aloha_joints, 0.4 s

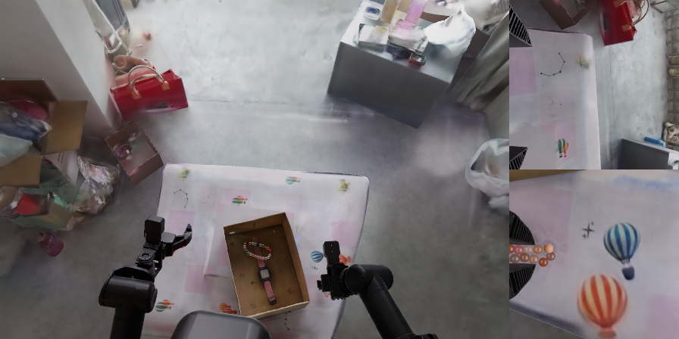R joints -16 -44 34 -89 -81 67 -37, 336 -302 37, 10 -1 -99, 15 -99 2, 19. L joints 12 9 1 -125 6 54 -5, 469 227 204, 80 -12 -58, -14 -99 2, 94. Camera 78 -49 1401, 45 2 -89, 8 -100 1
[0.216, 0.150, 0.016, -2.183, 0.101, 0.937, -0.092, 1.00, -0.271, -0.764, 0.592, -1.554, -1.417, 1.163, -0.639, 0.20]

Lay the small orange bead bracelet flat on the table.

[0.216, 0.150, 0.016, -2.183, 0.101, 0.937, -0.092, 1.00, -0.323, -0.728, 0.656, -1.460, -1.330, 1.157, -0.544, 0.00]
